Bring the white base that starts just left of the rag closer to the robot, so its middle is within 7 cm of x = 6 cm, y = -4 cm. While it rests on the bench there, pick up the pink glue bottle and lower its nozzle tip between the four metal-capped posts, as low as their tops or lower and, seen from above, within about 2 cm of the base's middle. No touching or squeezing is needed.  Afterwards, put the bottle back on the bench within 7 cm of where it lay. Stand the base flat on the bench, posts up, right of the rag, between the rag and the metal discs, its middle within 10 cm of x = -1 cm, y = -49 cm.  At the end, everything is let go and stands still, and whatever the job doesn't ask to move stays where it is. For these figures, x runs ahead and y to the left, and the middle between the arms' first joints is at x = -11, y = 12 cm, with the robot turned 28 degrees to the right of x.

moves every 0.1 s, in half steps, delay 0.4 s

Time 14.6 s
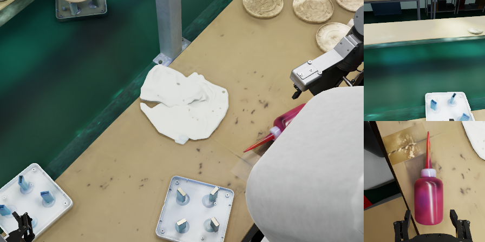C560 R572723384471594483448499585069e650641345 L418704308442556559572502570071e506697214

R495512497500500500483e497516497
R494500499500502500483
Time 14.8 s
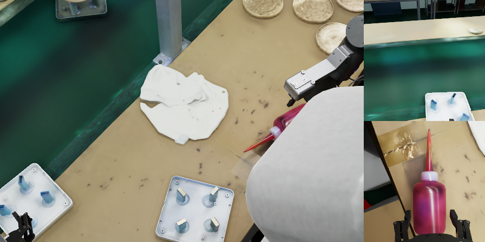C560 R570730383471594483448500585069e649642348 L418704308442556559572502570071e506697214

R497498500500502500489
R499498498500500500491
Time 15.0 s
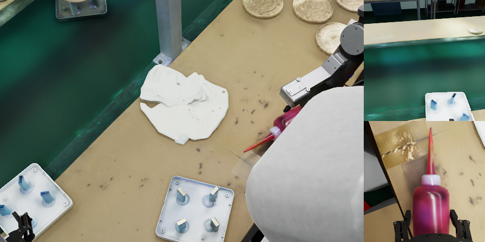C560 R569734382471594482448500585069e648642349 L418704308442556559572502570071e506697214

R499498498500500500491
R499498498500500500491
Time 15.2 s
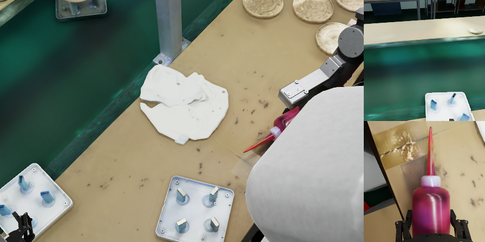C560 R569735382471594482448500585064e648644349 L418704308442556559572502570071e506697214

hold
hold
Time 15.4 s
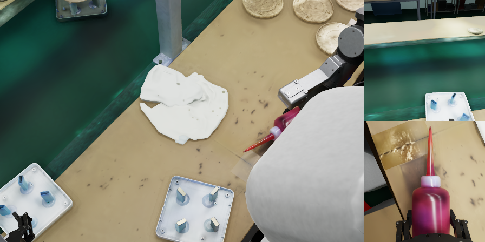C560 R569735382472594483448500586063e648644349 L418704308442556559572502570071e506697214

hold
R498480501
R500462500
R482426494506492501490
R467398489509486498490
R435418479517470499490
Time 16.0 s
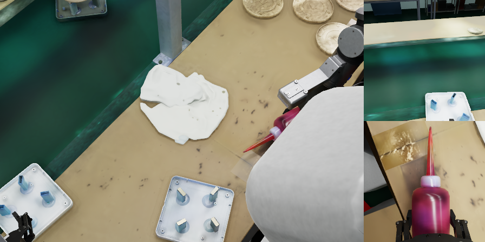C560 R569734382472594482448500586063e648644349 L418704308442556559572502570071e506697214

R412452472523458496490
R401470463525454495490
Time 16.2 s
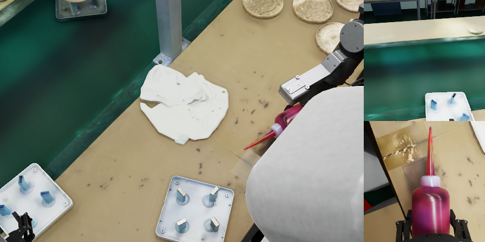C560 R568729382472594483448500585063e648644348 L418704308442556559572502570071e506697214

R400474461525452495490
R403476459526452494490
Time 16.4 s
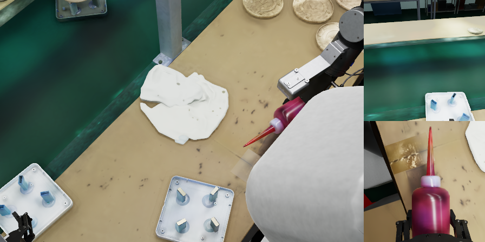C560 R564719380474595484442498582063e648643350 L418704308442556559572502570071e506697214

R403478462526452494490
R404478460526452494490
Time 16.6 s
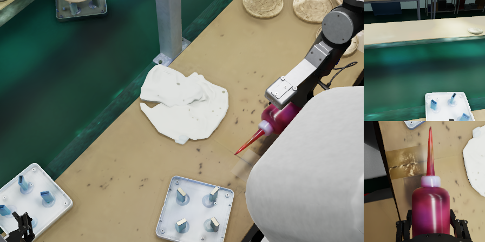C560 R555715377478597489431492572063e644640358 L418704308442556559572502570071e506697214

R404476460525452492490
R410478464523454494490
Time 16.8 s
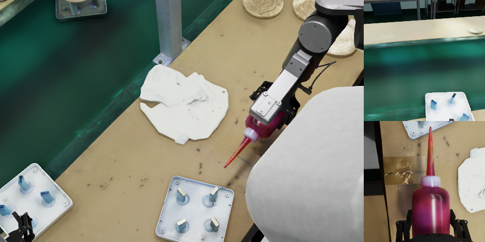C560 R545713374481598495421488560063e636637369 L418704308442556559572502570071e506697214

R413478471525458495490
R438486479517472496490e389448517
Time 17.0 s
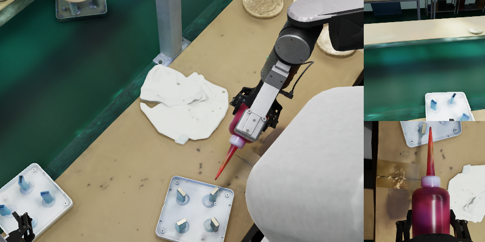C560 R536710370484599501412485545063e624631381 L418704308442556559572502570071e506697214

R460492484510482497490e429464505
R480496498504492499490
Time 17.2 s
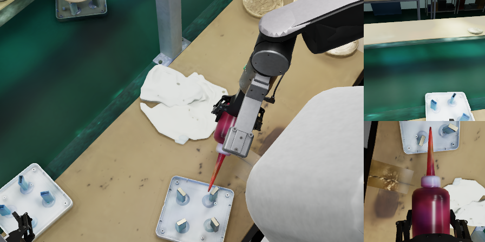C560 R527708366486599506406485529063e609624389 L418704308442556559572502570071e506697214

R493498501
hold
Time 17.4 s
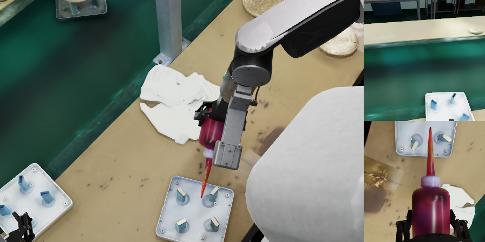C560 R519706364486598512402484515063e596619392 L418704308442556559572502570071e506697214

hold
hold
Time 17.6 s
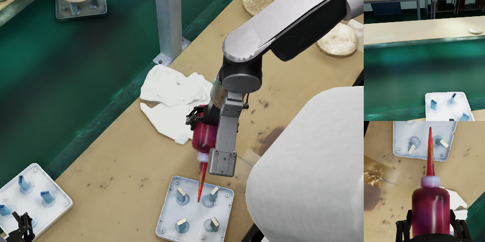C560 R516706362486598514402485510063e590616393 L418704308442556559572502570071e506697214

R498510501
R498522501
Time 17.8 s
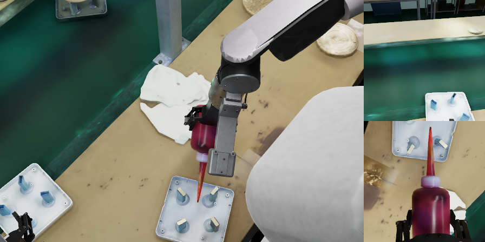C560 R515705362486598514402485509063e589616393 L418704308442556559572502570071e506697214

R500540500
R502552499
R504544499
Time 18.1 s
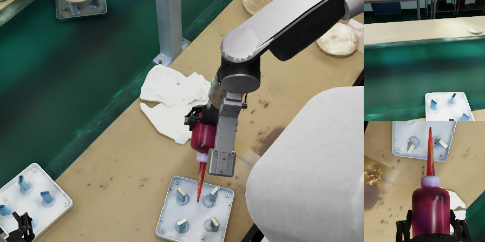C560 R515706362486598514402485509063e589616393 L418704308442556559572502570071e506697214

R504530499
R500514500
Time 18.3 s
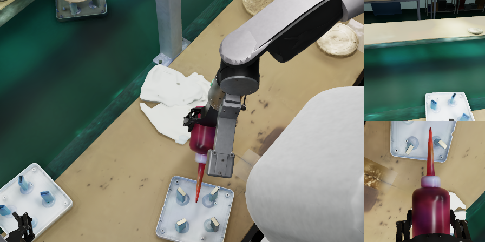C560 R515708362485598514402484509063e588617393 L418704308442556559572502570071e506697214

R500506500
hold
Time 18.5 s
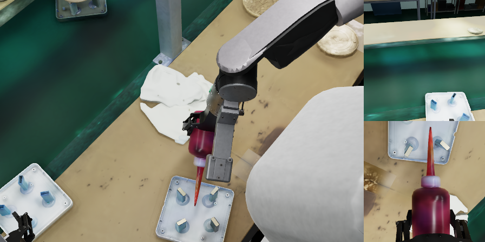C560 R515713362486598514402484509063e587618394 L418704308442556559572502570071e506697214

hold
hold
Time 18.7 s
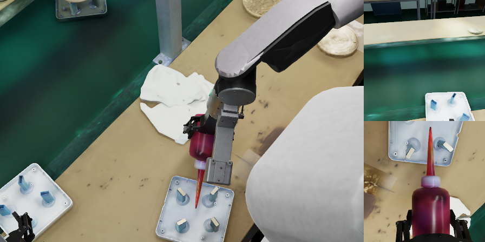C560 R515715362486598514402485509063e586619394 L418704308442556559572502570071e506697214

hold
hold
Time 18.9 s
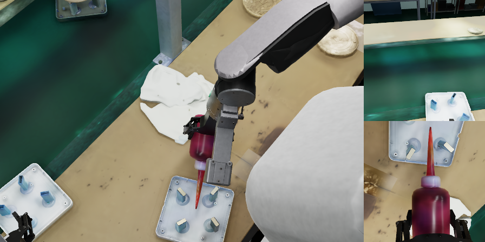C560 R515715362486598514402485509063e586619394 L418704308442556559572502570071e506697214

hold
R501480502
R500458500
R523450509493514504490
R548454523487526506490
R571484532481536505490
R578510534478540508490
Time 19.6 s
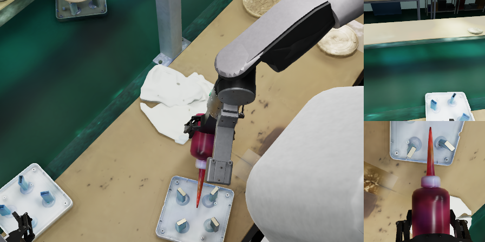C560 R515713362487598514401486509063e587618394 L418704308442556559572502570071e506697214

R585524536475542508490
R585524533475542508490
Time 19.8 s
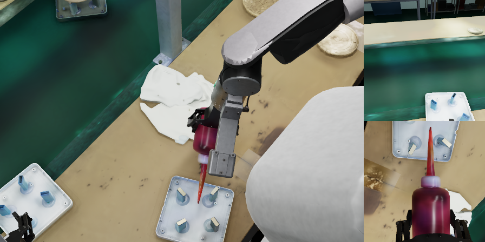C560 R519709364487598512402485516063e594618393 L418704308442556559572502570071e506697214

R584524534475544508490
R585526536474544506490
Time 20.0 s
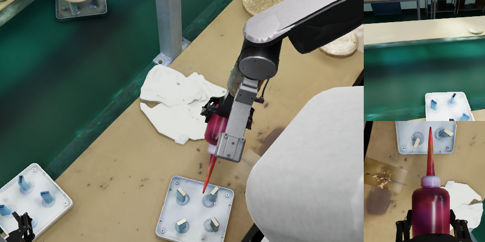C560 R526708367486599507406484529063e608623389 L418704308442556559572502570071e506697214

R586526537475544505490
R585526539477546506490
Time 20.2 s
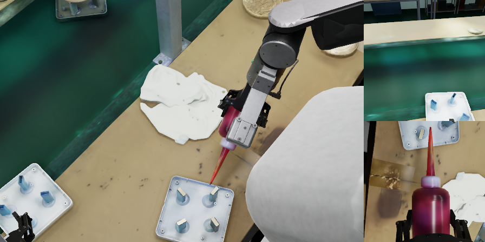C560 R534710371484599501411485543063e622630382 L418704308442556559572502570071e506697214

R583528537477544506490
R586532537477544506490e536502428
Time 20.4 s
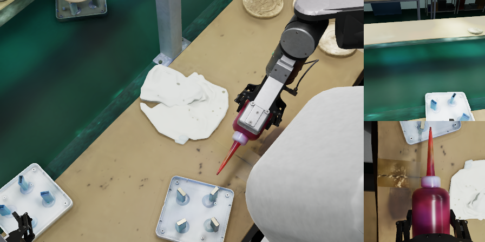C560 R543713374481598495418488556063e634637372 L418704308442556559572502570071e506697214

R559570527484530503490e517490470
R537608513492516499490
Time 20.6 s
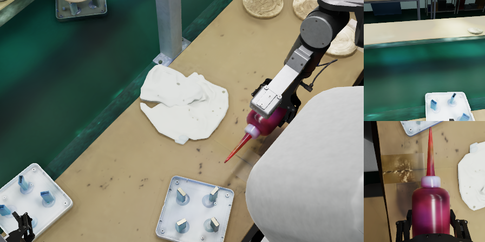C560 R551715378479597490428492569063e641642362 L418704308442556559572502570071e506697214

R516582494494504499490
R506538495
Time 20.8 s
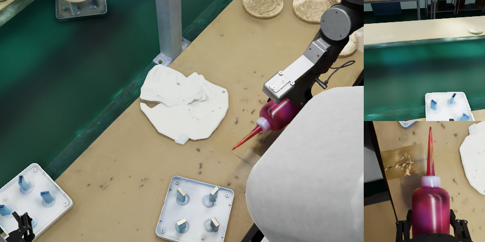C560 R559718382474595485439496579063e645644354 L418704308442556559572502570071e506697214

R497510500498500501514
R497504500498500501509
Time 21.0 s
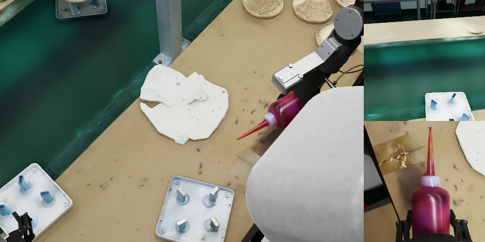C560 R564727385471594484447498585063e647643352 L418704308442556559572502570071e506697214

R497500500500500500506
hold
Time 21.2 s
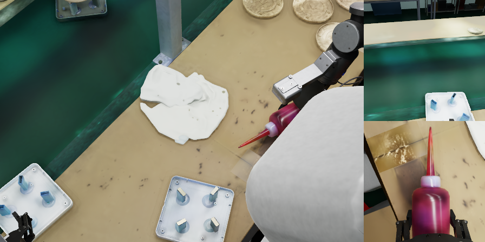C560 R566734384472594483449500586063e646643353 L418704308442556559572502570071e506697214

hold
hold
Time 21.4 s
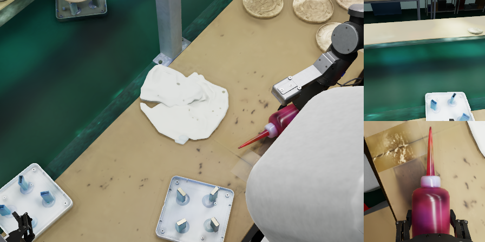C560 R566735384471594483448500586066e646643353 L418704308442556559572502570071e506697214

hold
R499490498
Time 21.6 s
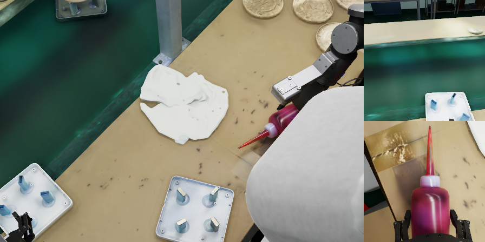C560 R566735385472594483449500586069e646643353 L418704308442556559572502570071e506697214

R499482498
R496454498
R492430496
R463420471497496505500
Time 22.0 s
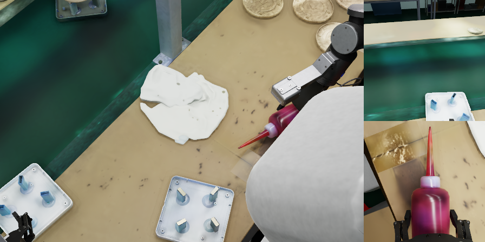C560 R565734384472594483448500586069e646643353 L418704308442556559572502570071e506697214

R437424446495492509500
R418456420492486515488
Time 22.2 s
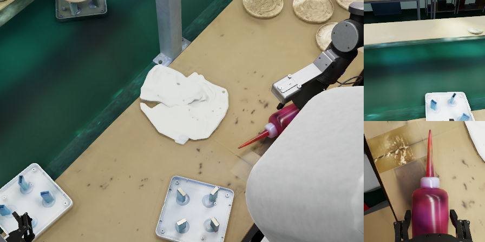C560 R565732384472594482448500586069e646643353 L418704308442556559572502570071e506697214

R406486406487482519488
R407502395484480518484e471490556
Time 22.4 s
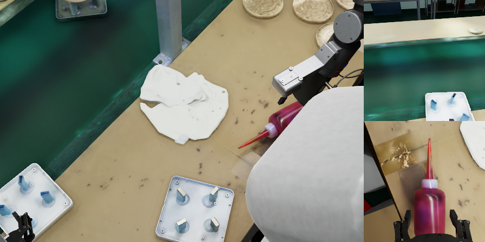C560 R563724383471594482448501585069e647643352 L418704308442556559572502570071e506697214

R408504397486480517490e461484569
R417504400486480514487
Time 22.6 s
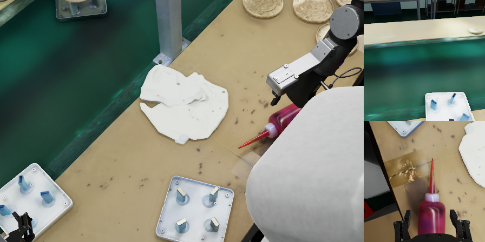C560 R556718376468592478445501584067e646644353 L418704308442556559572502570071e506697214

R423502408486482514491
R446502436491486511492
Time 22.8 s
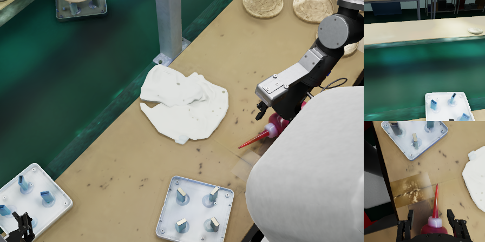C560 R546717367463589472440501580057e644644357 L418704308442556559572502570071e506697214

R471504459497490505500
R486502483
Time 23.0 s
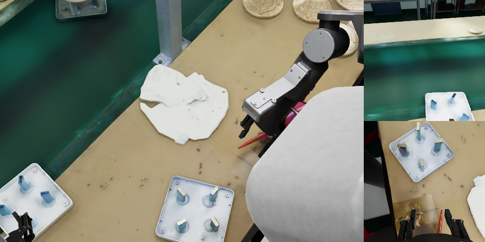C560 R537717356459584465436501577049e640642364 L418704308442556559572502570071e506697214

R496502493
hold
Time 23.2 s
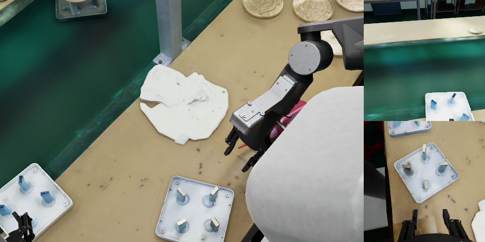C560 R529717348457580459432500573043e634639371 L418704308442556559572502570071e506697214

hold
hold
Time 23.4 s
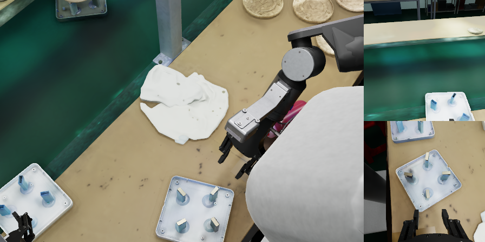C560 R527717345456579457430500571040e631637375 L418704308442556559572502570071e506697214

hold
R494514492
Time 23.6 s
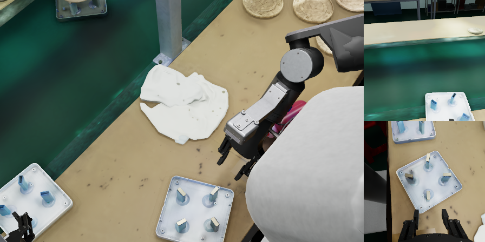C560 R526717344457579457429500571040e630636376 L418704308442556559572502570071e506697214

R487528485
R482546476500498497490
R480556470500498497490
R487558469501494494487
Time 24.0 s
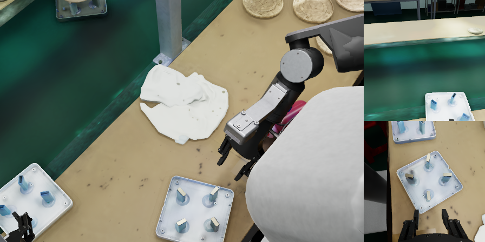C560 R526718344456579457430500571040e629636377 L418704308442556559572502570071e506697214

R491554468501496494492
R492536478500498497493
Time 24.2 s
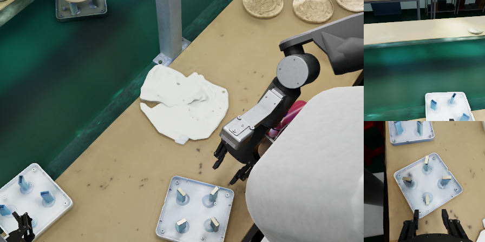C560 R523720343455578457430499572038e623631382 L418704308442556559572502570071e506697214

R499524483
R498512494499498498476
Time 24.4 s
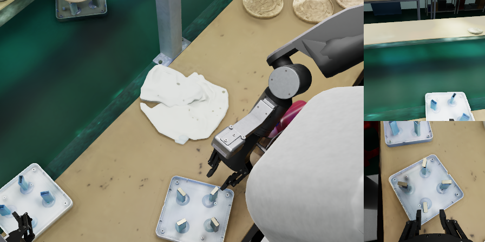C560 R520725340455578457430499572030e612625388 L418704308442556559572502570071e506697214

R500506497500498500477
R500500500500500500488
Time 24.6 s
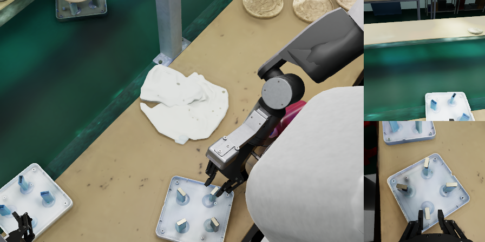C560 R519730338456579457430499571024e603624391 L418704308442556559572502570071e506697214

R500500500500500500492
R500500500500500500492
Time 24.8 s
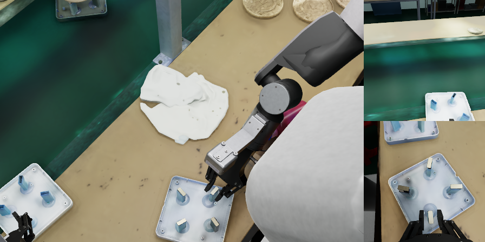C560 R518732336457579457430500571017e600624392 L418704308442556559572502570071e506697214

R500500500500500500492
R500476500
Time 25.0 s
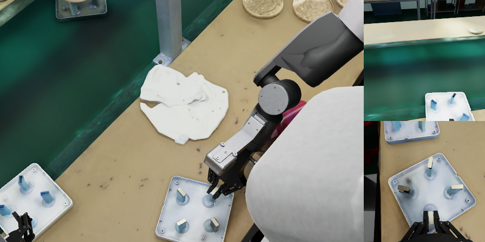C560 R518732336457579457429500571009e599624393 L418704308442556559572502570071e506697214

R500450500
R494458499
R493482501
hold
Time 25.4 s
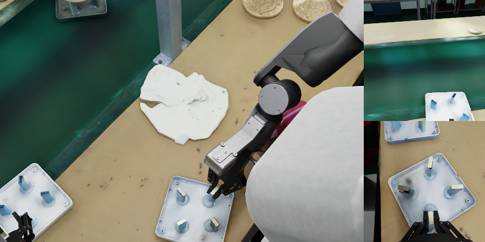C560 R519732336457579457429500571009e600624392 L418704308442556559572502570071e506697214

hold
hold
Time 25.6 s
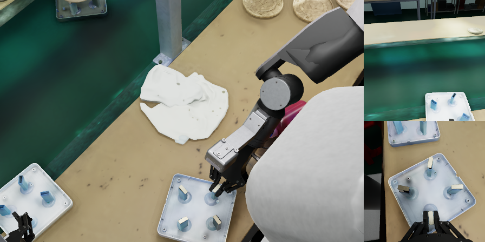C560 R519727336457579456429501571009e604623391 L418704308442556559572502570071e506697214

hold
R495480504
